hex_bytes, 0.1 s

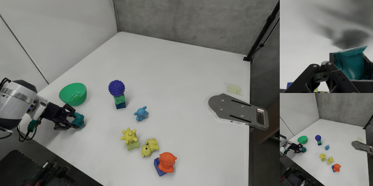R -349 626 391, 64 77 1, 0 -1 100, 47. Camera 661, -4 73 68, 100 5 0

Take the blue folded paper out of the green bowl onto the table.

81B7F981F800800800E8B
